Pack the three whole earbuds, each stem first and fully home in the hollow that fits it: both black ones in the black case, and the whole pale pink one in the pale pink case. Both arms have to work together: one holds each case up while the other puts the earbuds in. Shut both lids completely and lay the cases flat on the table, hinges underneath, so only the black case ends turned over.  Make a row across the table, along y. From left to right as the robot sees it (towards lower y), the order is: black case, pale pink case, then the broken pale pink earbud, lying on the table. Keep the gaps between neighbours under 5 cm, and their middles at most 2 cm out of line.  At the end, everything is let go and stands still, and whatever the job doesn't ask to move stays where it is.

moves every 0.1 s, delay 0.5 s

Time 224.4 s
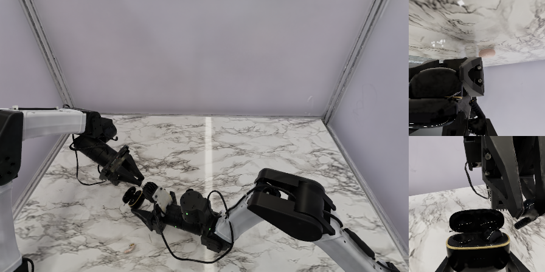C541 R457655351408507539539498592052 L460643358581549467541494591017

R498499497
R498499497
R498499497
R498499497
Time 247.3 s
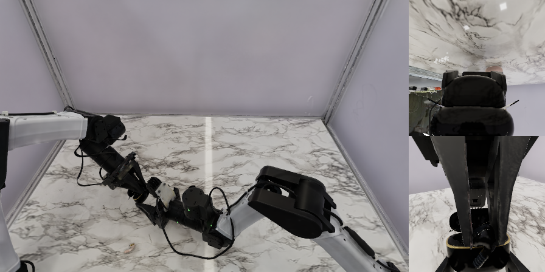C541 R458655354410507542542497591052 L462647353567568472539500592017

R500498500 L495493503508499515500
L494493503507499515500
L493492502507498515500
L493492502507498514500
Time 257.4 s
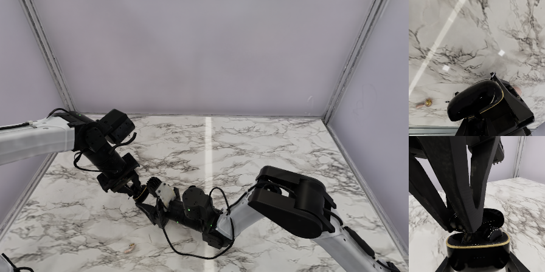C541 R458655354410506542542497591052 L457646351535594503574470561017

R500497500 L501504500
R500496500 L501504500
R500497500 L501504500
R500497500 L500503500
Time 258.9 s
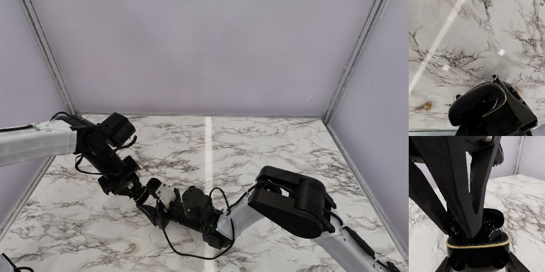C541 R458657354410509542542497591052 L458648351536593503574470561017

R499495500 L501500500
R499495501 L502500500
R499495500
R499495500 L502500500
R499495500 L502500500
R499495500 L502500500
R499495500
R499495500 L502500500
R499495501
R499495501
R499495501
R499495500
R499495500
R499495500
R499495500
R499495500
R499496500
R499496500
R499496500 L500499499500500500490
R499496500 L499499499
R499496500 L499499500500500500514
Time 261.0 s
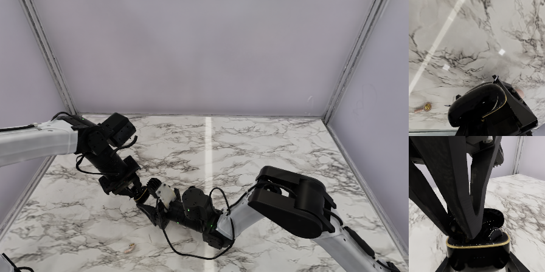C541 R458657354410509543543497590051 L458648352536593503574470560017

R499497500
R499497500
R500502501 L495501500500499501491
R500502501 L495501500500499501490
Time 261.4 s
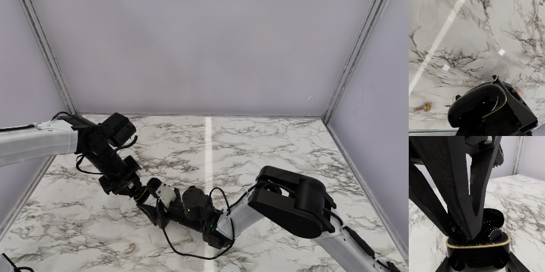C541 R458657354410508543543497590051 L458648352536593503574470560017

R500502501 L495501501500499501492
R500503500 L497500501
R500502500 L497500501
R500503500 L498500501
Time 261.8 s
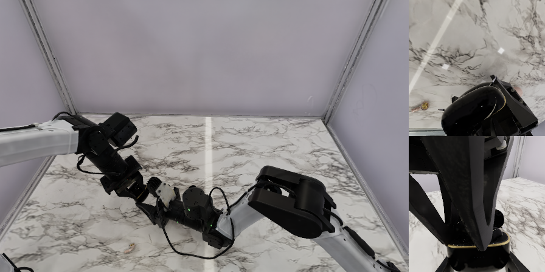C541 R458655354410506543542497590052 L459648351537593502574469560028

R500503500 L498500501
R500502501
R500502501
R500502500
R500502500 L499500500500500500505
R500502500 L499500499500500500505
R500502500
R500502500 L498501498
R500502500 L499501498
R501502500 L499501498
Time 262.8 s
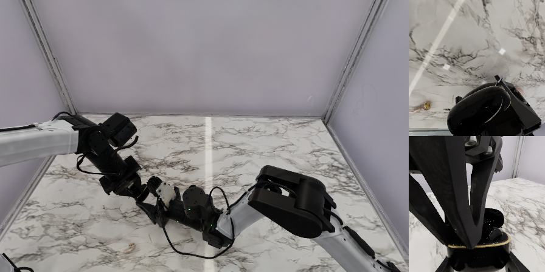C541 R458655354410506543543497590051 L458648351536593502574470560021

R501502499 L498500498
R501502499 L498498499
R501503500 L497494499
R501502500 L496489499
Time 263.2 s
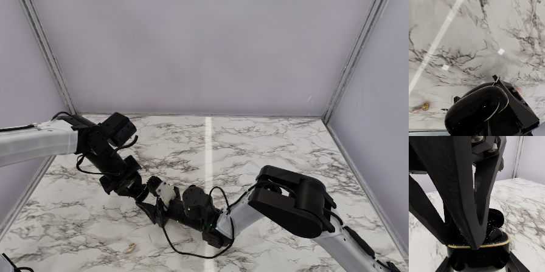C541 R458655354410506543543497590051 L459648351536593503574469560024

R501502500 L494482500
R501502499 L492474502
R501504499 L493472504
R502507499 L494473504
R502513499498500496490 L496478505503500499500
R503515499498500495490 L498481506504500499500
R502516499497500494490 L500482507505500499500
R502516499498500494490 L501482507505501499500
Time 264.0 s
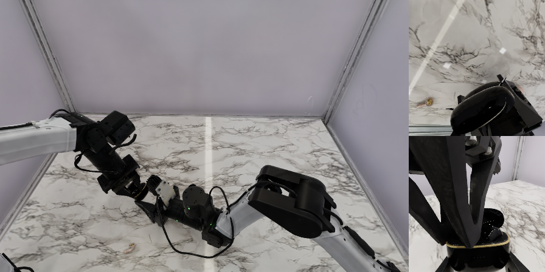C541 R457652354410503543543497590051 L457645350536593499574472561024

R502516499498500494490 L501482508505501498500
R503515499498500495490 L502482508505501498500
R503512499498500496490 L502484508505500498500
R502510499499500497490 L501489504504500499500
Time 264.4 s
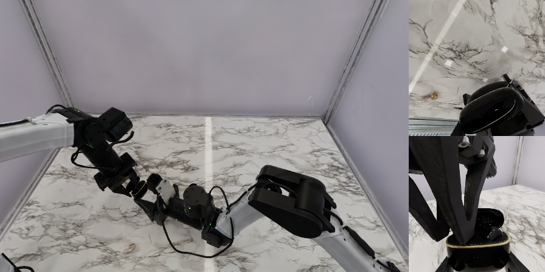C541 R457651354410501543543497590051 L456644350535594498574474562024

R502507499 L500495501
R501503500
hold
hold
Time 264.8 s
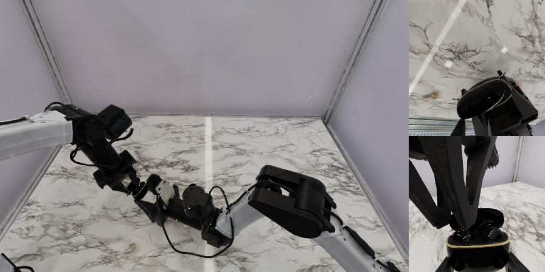C541 R458653354410504543543497590051 L456641352535594501574472561024

hold
hold
hold
hold
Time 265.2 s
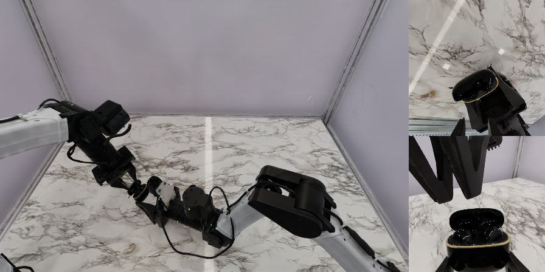C541 R458655354410506543543497590051 L456640352536593503574470560024

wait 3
L497502504497499498495
L494502507495499497495
L487503513491497494488
L482504517488497492491
L480507515488498492493
L481509511489500493500
L489508503492502494500
L494507499495503495500
